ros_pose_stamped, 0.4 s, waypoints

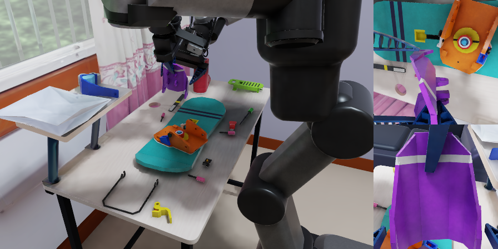R 354 -46 231, 0 92 -40, 98 8 17, 97. L 341 10 280, 1 -39 -92, -6 92 -39, 4. Camera -64 816 601, 35 -79 -50, -91 -41 0
right_pose: {position: {x: 0.3542, y: -0.0456, z: 0.2308}, orientation: {x: -0.533, y: -0.644, z: -0.421, w: 0.351}}
right_gripper: {position: 0.0972}
left_pose: {position: {x: 0.3406, y: 0.0104, z: 0.2796}, orientation: {x: 0.030, y: -0.979, z: 0.201, w: 0.002}}
left_gripper: {position: 0.0045}

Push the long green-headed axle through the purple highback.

right_pose: {position: {x: 0.3306, y: -0.1183, z: 0.2226}, orientation: {x: -0.554, y: -0.646, z: -0.402, w: 0.339}}
right_gripper: {position: 0.0410}
left_pose: {position: {x: 0.2937, y: 0.0082, z: 0.2474}, orientation: {x: 0.320, y: -0.936, z: 0.134, w: 0.052}}
left_gripper: {position: 0.0000}
